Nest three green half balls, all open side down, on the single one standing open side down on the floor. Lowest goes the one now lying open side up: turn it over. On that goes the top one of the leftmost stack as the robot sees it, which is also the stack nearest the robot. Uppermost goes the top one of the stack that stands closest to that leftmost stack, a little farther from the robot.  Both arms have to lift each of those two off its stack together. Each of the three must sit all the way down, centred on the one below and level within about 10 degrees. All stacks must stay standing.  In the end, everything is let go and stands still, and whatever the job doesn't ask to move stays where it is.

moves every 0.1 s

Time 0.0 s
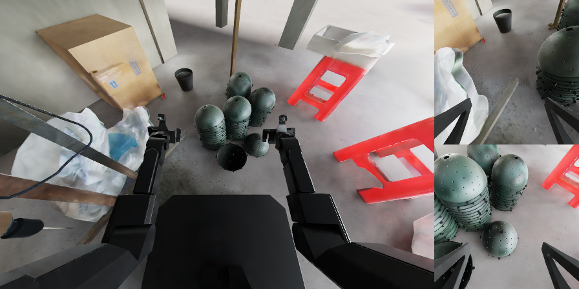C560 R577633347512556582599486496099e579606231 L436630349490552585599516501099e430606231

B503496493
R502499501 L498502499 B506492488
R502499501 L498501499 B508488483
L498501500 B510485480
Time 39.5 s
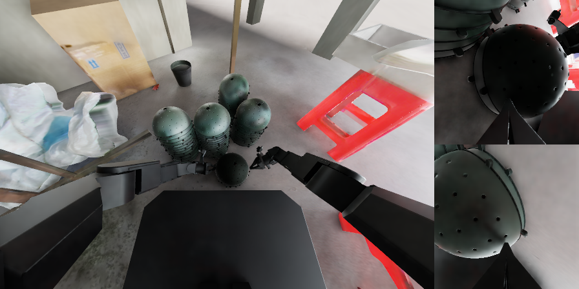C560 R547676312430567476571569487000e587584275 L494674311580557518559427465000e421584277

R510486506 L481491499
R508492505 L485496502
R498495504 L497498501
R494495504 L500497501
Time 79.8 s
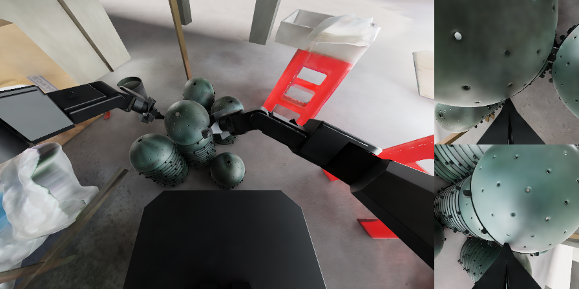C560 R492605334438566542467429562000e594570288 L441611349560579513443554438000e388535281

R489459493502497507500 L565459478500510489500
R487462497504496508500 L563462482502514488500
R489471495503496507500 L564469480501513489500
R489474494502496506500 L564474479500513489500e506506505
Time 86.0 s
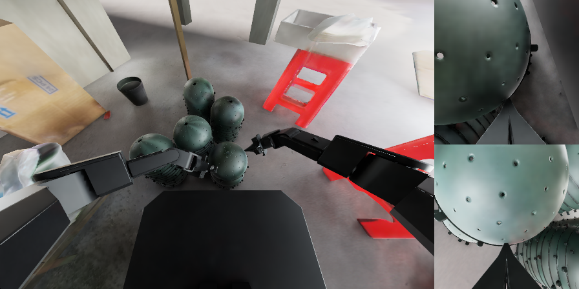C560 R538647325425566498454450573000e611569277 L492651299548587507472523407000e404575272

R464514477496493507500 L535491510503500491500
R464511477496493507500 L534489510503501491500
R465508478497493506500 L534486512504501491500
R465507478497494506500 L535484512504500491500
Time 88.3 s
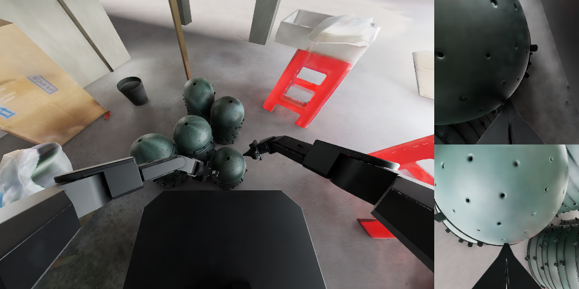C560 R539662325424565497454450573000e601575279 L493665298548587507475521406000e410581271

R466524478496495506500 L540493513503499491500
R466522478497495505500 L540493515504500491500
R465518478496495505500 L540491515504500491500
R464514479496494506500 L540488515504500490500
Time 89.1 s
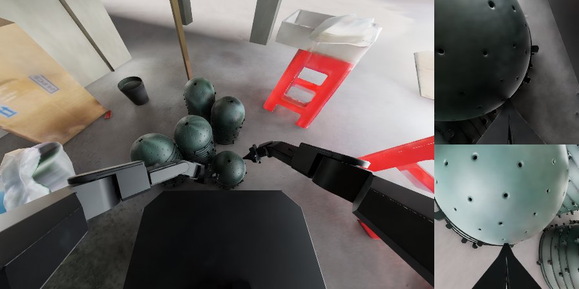C560 R540672324422563495454450573000e592579281 L494673298552585507475523406000e414584271

R490502495499497503500 L506495506503499495500
R496502498 L501497504502499497500
R500502499 L497497502
R503502501 L493497503
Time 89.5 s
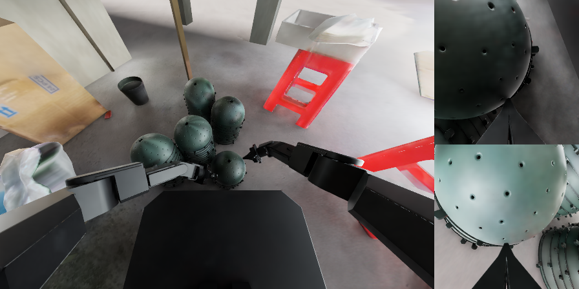C560 R541672324420560492454448572000e589580282 L494673298556583509477526406000e413584270

R503502501 L495497503
R508495504 L491491501
R512487508 L486485498
R511488507 L487486498
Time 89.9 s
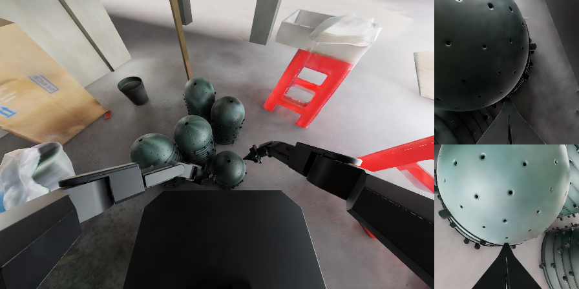C560 R541672324421560490453450573000e588580283 L491671297556582510477527407000e411583269

R509490507 L494491500
R508493507 L502493502
R507494506 L503493502
R508495506 L503493502
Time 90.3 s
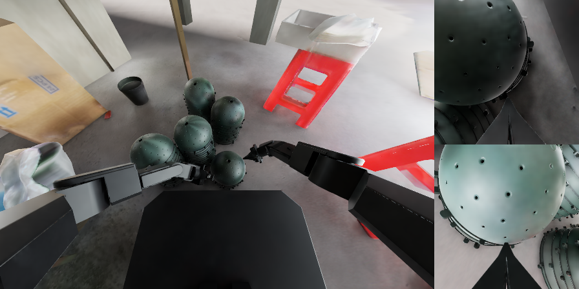C560 R541671324420560490453450573000e589579283 L491670297556582510477527407000e409582268

R508495506 L501495502
R507495505 L499497501
R504496503 L498498501
R500498501 L498499501
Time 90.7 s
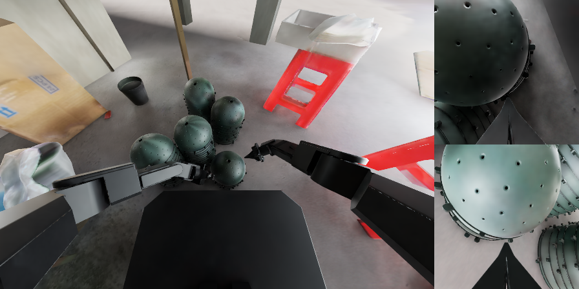C560 R543670325421560491453449572000e591578283 L491669297557582511478528407000e409582268

L498499501
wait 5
R499486500 L500487500
R500473500 L500474500
R502456503501498502500 L500461501
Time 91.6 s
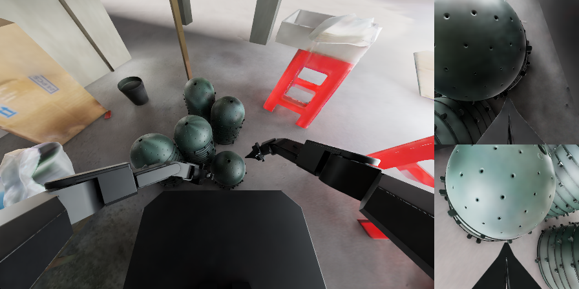C560 R543667324422562490453452574000e595577282 L490666296556582510479526406000e407580267

R504451506 L502456501
R504446510503499503500 L501449503
R507445510502499503500 L500445504503502499500
R514448512502500502540 L497448502502502499540
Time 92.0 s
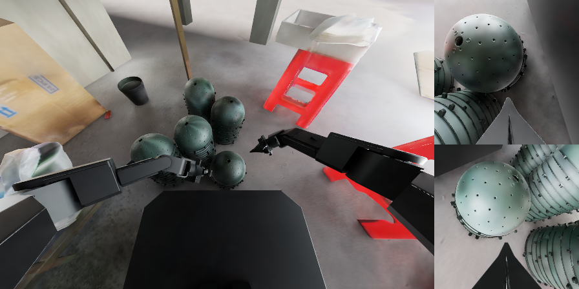C560 R548649325422562488451453573004e610566280 L488648295555583509478525406004e398573266

R517451515503500502540 L498451501502502498540
R516458514502500502540 L497458500503501499540
R515464512502500501540 L496462500503501499540e486486494
R508478509502501501540 L499476500502501499540
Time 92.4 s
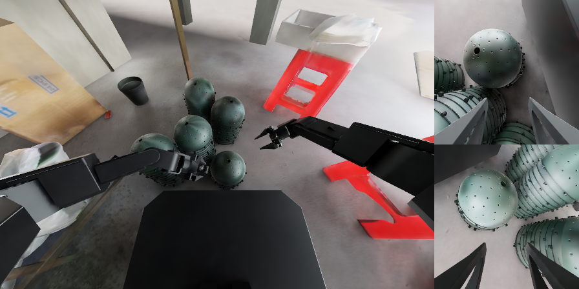C560 R554636330422562489451451572064e616559279 L486634294556582510478526406063e392568265

R503487505501501501540 L501489503502500499540
R499495502500501501528 L502498500500501500528
R499495502501500501514 L501499500500501500514
R499495502
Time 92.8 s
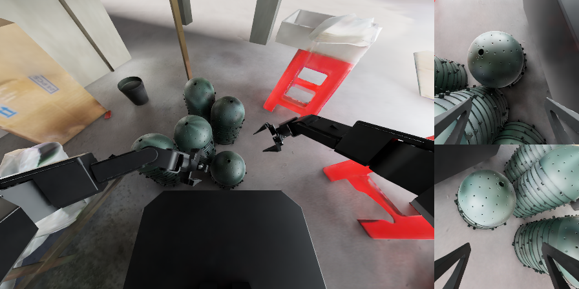C560 R555634330422562489451451572098e617558279 L486632294556582510478527406098e391567264

R500496502
R500496502
R501497501
R501498501
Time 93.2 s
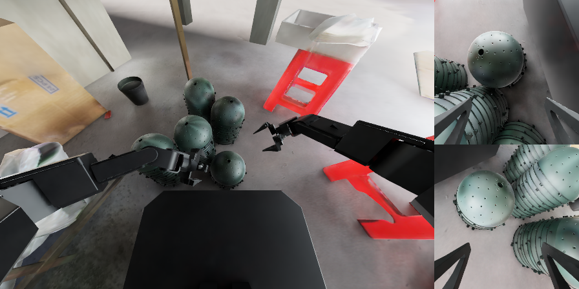C560 R554634330422561489451451572099e617558279 L486632294556582510478527406098e391567264

hold
L501499501
L501498501
L501498501
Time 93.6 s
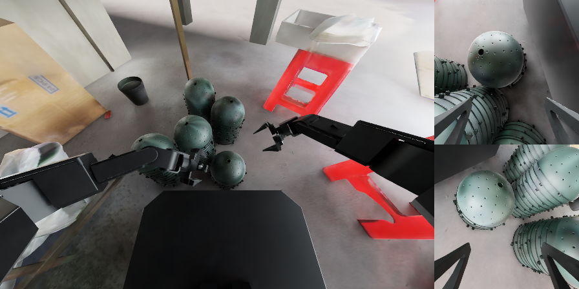C560 R554634331422561490452451572099e617558279 L486632294556582510478527406098e391567264

hold
hold
hold
hold
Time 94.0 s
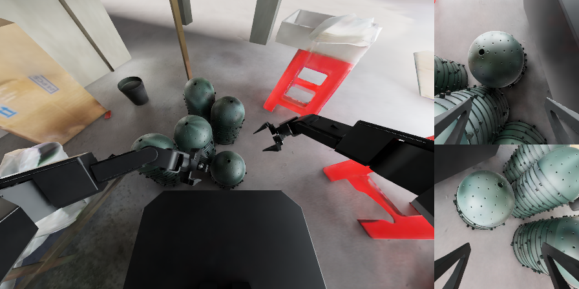C560 R554634331422561490452451572099e617558279 L486632295556582510478527406098e391567264

hold
hold
hold
hold
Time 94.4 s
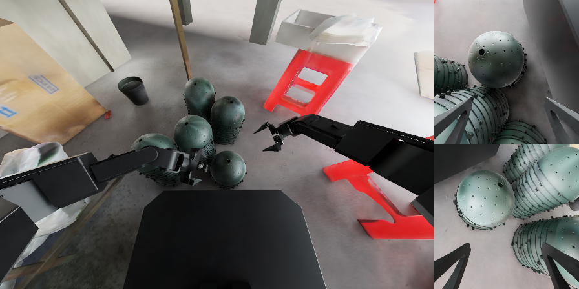C560 R554634331422561490452451572099e617558279 L486632295556582510478527406098e391567264

done
